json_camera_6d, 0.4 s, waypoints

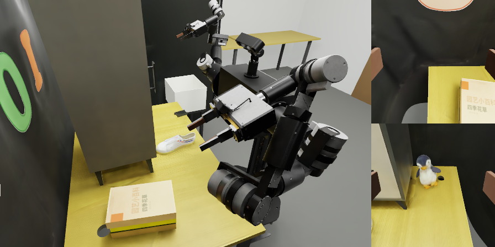R -33 -541 1354, -87 49 -4, -34 -54 76, 74. L 31 29 519, -87 50 -2, -32 -53 79, 74. Camera 883, 0 -83 -56
{"right": {"position": [-0.033, -0.541, 1.354], "rotation": [-0.352, -0.680, -0.643, -0.345, -0.545, 0.764], "gripper": 0.074}, "left": {"position": [0.031, 0.029, 0.519], "rotation": [-0.378, -0.690, -0.618, -0.322, -0.528, 0.786], "gripper": 0.074}}

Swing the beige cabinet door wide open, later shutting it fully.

{"right": {"position": [-0.037, -0.515, 1.315], "rotation": [-0.369, -0.671, -0.643, -0.348, -0.542, 0.765], "gripper": 0.074}, "left": {"position": [0.031, 0.029, 0.519], "rotation": [-0.378, -0.690, -0.618, -0.322, -0.528, 0.786], "gripper": 0.074}}
